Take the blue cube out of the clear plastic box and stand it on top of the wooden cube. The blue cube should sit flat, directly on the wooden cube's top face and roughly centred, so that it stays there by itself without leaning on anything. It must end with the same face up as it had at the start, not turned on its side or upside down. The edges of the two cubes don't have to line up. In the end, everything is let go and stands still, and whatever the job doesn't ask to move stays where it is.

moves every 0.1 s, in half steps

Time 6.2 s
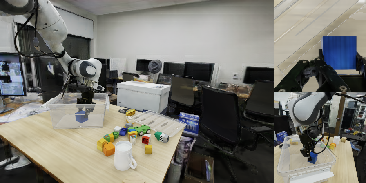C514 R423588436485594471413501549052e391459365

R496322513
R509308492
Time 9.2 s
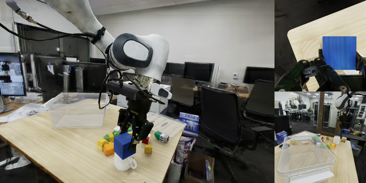C514 R495567342475594476435502576052e407449333

R499502504
R495500505
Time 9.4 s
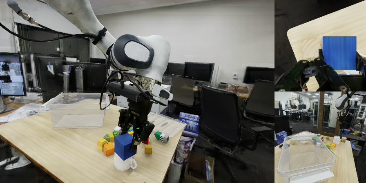C514 R495568342475594477435501576052e408450333

R495498505
R494496503
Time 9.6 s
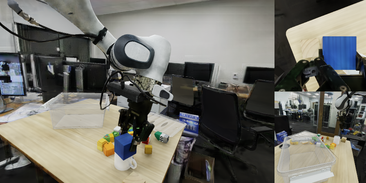C514 R495568343474594478435500576052e408450333

R496496501
R496498501
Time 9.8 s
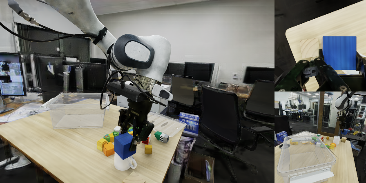C514 R495568343474594478435500576052e408450333

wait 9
R511504484
R522510467
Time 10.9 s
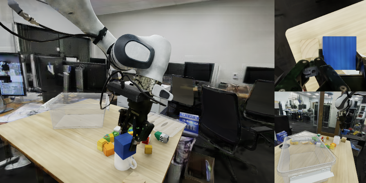C514 R495568342474594478435500576052e408450333

R538522452
R550532442
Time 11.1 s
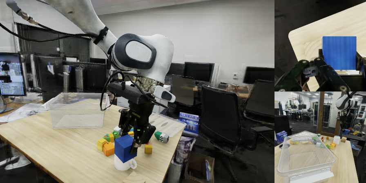C514 R496568339473594479436499577052e409450332

R554548449
R553560458
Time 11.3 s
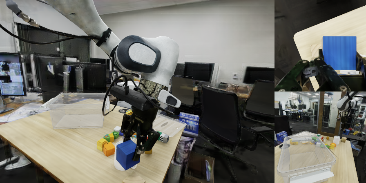C514 R498569335473594479436499577052e411451331

R546568475
R539570489
